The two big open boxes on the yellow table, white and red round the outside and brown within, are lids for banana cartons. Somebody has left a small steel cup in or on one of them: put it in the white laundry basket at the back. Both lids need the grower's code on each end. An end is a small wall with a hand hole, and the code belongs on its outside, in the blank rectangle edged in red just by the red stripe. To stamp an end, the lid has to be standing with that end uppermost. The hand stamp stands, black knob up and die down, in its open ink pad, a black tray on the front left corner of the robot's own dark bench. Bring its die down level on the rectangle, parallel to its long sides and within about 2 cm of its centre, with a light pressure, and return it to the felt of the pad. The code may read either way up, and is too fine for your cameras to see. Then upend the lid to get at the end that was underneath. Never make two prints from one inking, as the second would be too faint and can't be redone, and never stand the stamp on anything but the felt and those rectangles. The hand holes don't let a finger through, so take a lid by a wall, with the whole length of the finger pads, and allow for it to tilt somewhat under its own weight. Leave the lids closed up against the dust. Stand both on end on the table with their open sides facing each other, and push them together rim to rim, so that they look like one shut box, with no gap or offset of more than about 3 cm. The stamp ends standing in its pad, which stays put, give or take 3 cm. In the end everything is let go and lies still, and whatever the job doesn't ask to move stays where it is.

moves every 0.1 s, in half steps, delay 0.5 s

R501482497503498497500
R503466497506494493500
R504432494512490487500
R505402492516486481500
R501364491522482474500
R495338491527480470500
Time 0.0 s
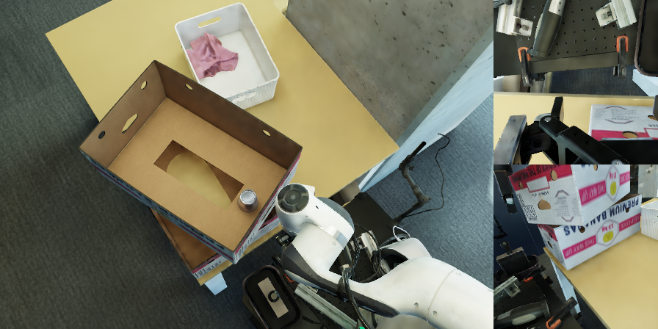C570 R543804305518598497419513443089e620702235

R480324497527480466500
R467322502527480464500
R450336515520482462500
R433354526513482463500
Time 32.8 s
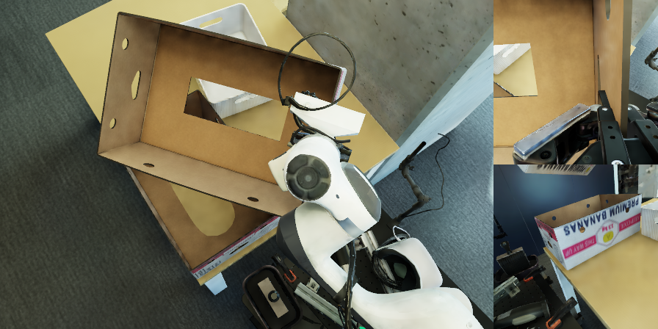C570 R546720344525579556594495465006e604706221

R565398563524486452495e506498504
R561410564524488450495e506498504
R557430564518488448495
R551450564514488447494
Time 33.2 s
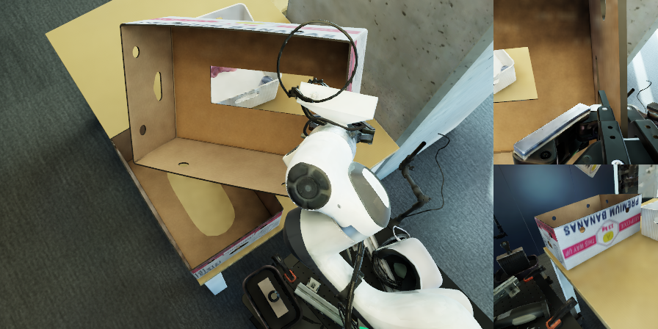C570 R557702351538563568592479468006e603706220

R545472562511488446494
R543486561508488443494
R540502558504488443494
R538514554501490442494
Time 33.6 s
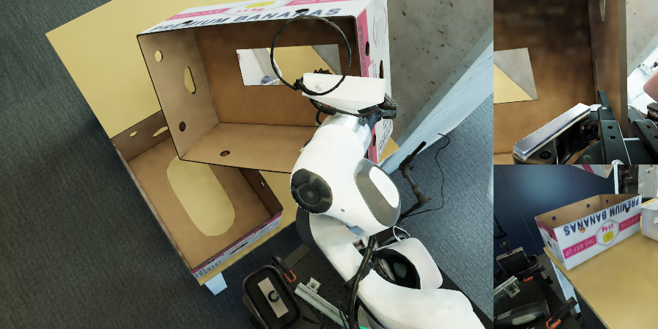C570 R566686358547542578587460469006e602707219

R532528550499490442494e514500497
R529536547497488443494e516500498
R522550545495486442494
R516562545491486443494
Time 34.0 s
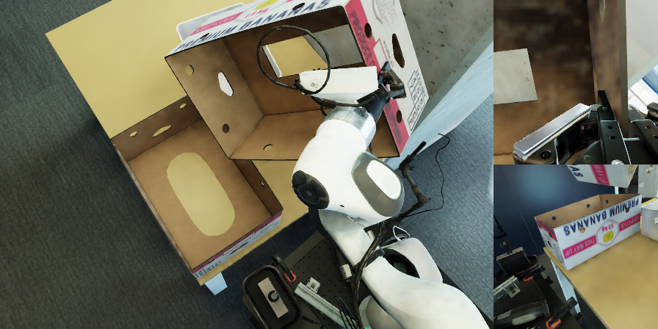C570 R571680367551523583574440471006e603707220

R511574545488484442494
R509582546486484443494
R505596552485484444494
R503608557481482445494e508488527
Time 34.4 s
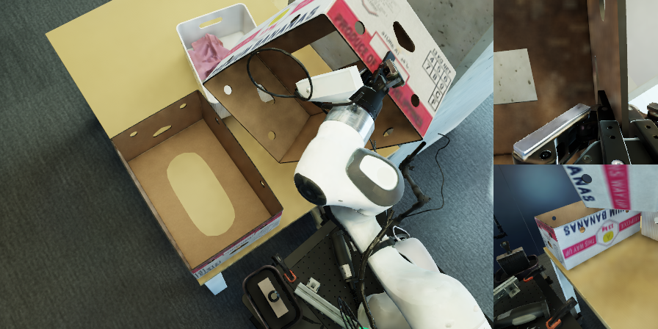C570 R574683374551508586555421475006e603706220

R502618566481482452494e505484541
R502624570479484457495
R510618582484486463495
R518612592488490470495
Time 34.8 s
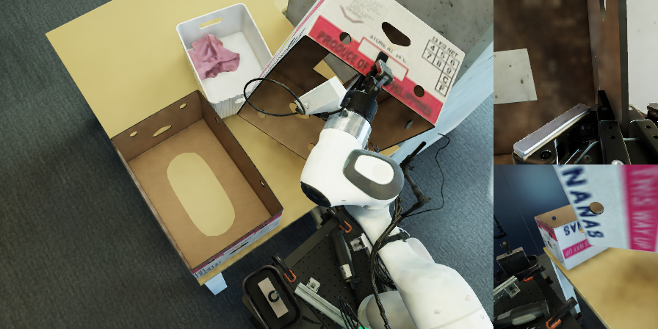C570 R574694381544499590533407483006e603706221

R523600588494492479495
R524592579496494484495
R514582553498496490495
R506572532500498494495
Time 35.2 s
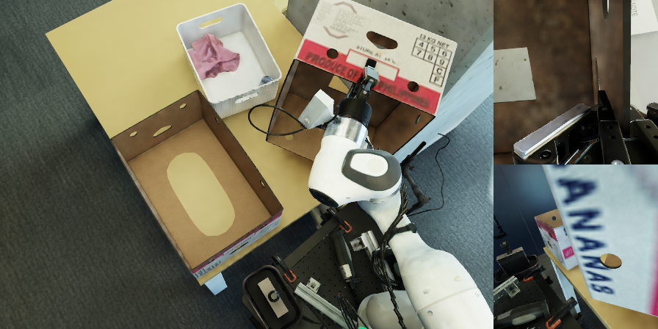C570 R574711390536498593512401494006e603704225

R501554514
R500538504505500496495
R502516499507502495495
R504502499509504495495
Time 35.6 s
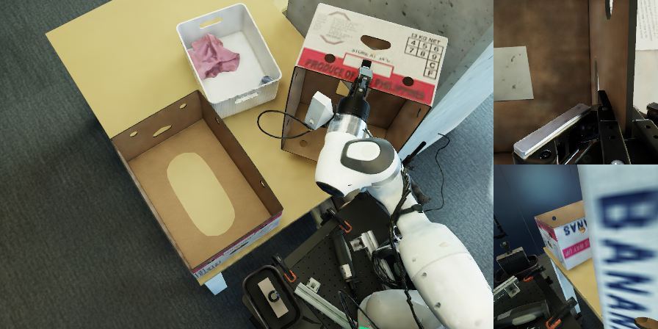C570 R577728401532499595501400499006e602701235

R504492499508504493495
R504490500508504493495
R504490500508504493495
R504490500508504493495
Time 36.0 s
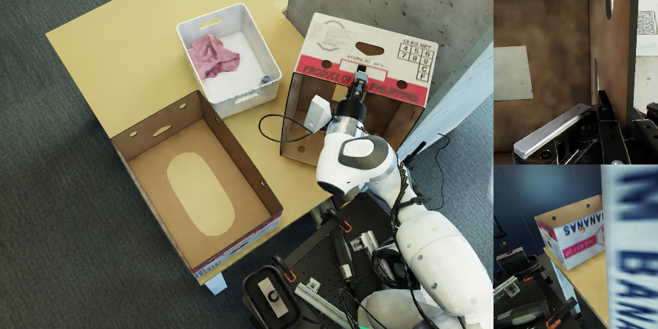C570 R577738404529502596502400502006e602700241

R504494500507502495495
hold
hold
hold
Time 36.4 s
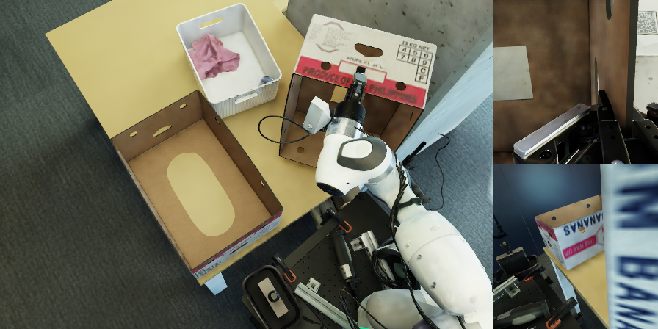C570 R577739404530502595502400501006e602700241

hold
hold
hold
hold
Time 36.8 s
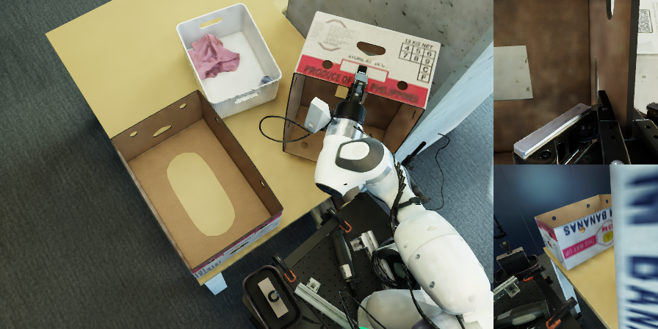C570 R578738404531498595499400498006e602700241

hold
hold
R499512503
R497526503501498504495
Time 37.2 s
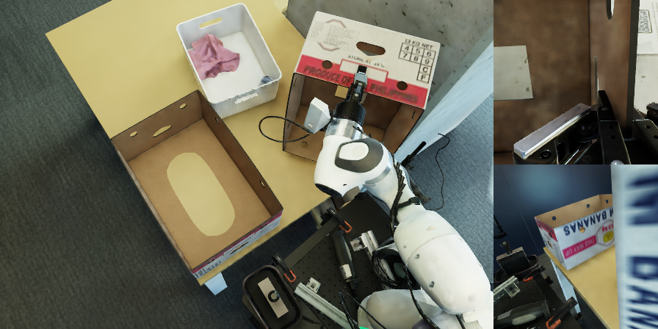C570 R578738404531498595499400498006e602700241

R497542503501496504495
R495554504501496504495
R497550503
R498542501
R496528501
R497518499
R496512500
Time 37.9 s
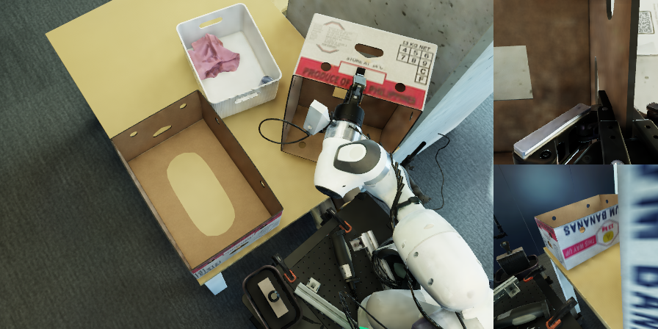C570 R577741404530497595500400497006e602700243

R497512497
R497510499
R497510499
R497510499500500500540
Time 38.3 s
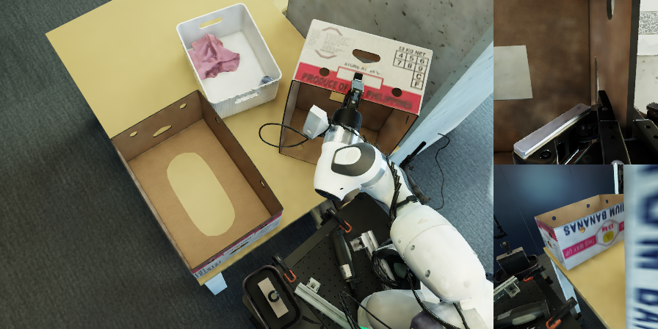C570 R577747404529497596501400497006e602700245

R497510499500500500540
R497512499498500501540
R497520499496500501540
R502520499494500502532
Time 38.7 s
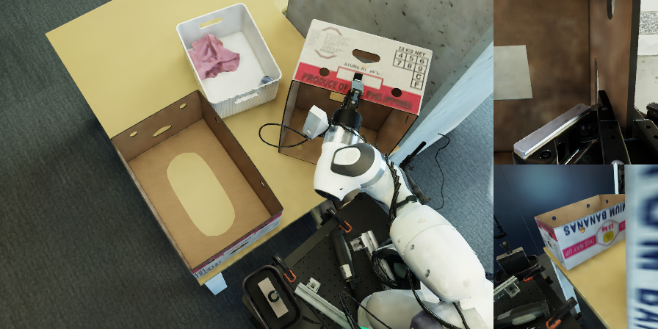C570 R577747404529497596501400497006e602700245

R503520501494500502522
R504516500496500501512
R503512501
R503506501
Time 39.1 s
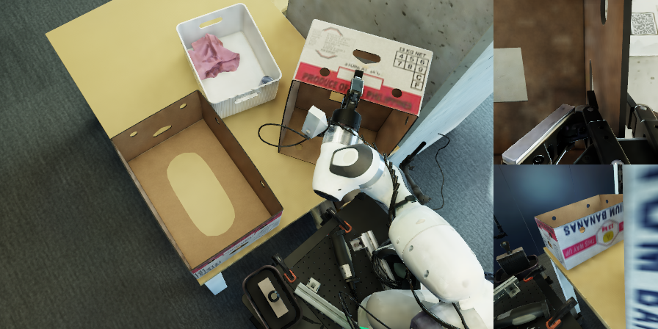C570 R577746404529495596500400495033e602700245

hold
hold
hold
hold
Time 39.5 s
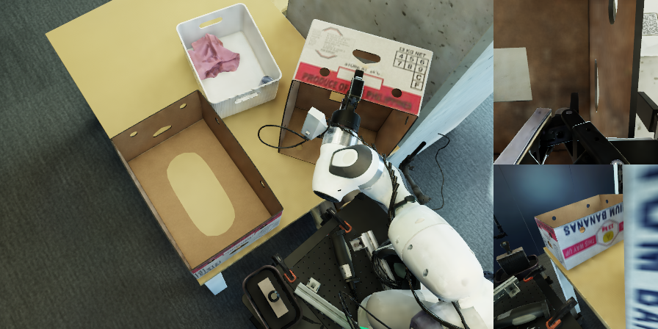C570 R577748404529496596500400496060e602700246

hold
hold
hold
hold
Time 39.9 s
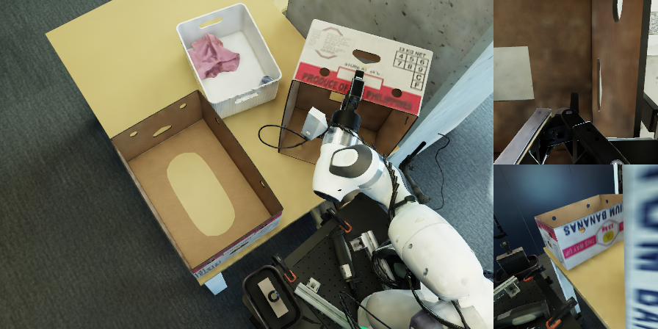C570 R577749404529496596501400496060e602700246

R500496500
R500496500
R500496500
R499496498
hold
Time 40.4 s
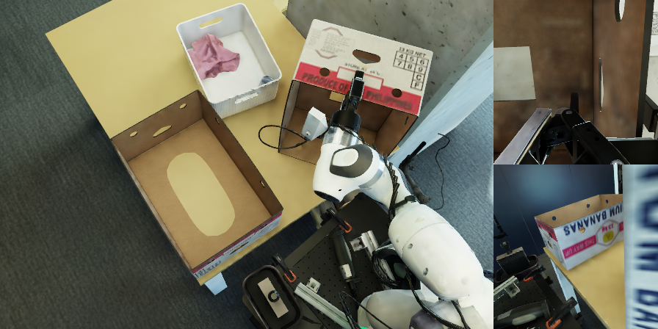C570 R577749404529497596501400496060e602700246

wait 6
R495500482
R489500466
R478500433
R472500406
R461502367500500500500
R455502339501502502500
R449518329499506520500
R449532331499508535500
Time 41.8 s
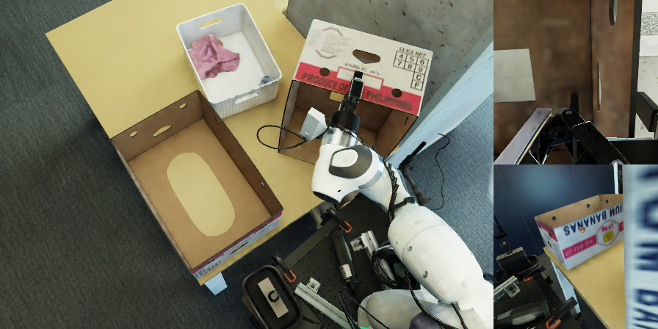C570 R576748403529497596503400497060e602700244

R459544355497514548500
R469552381494520556500
R473558409492524563500
R474564427489526566500
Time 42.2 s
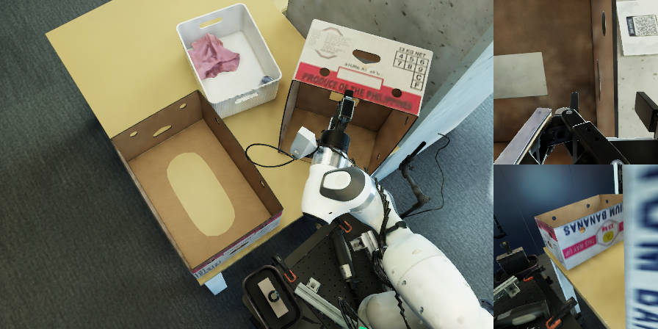C570 R567750387528501596508400499060e602703231

R471566436485530566500
R466564440483532567500
R456562442482534565500
R450564442480536564500
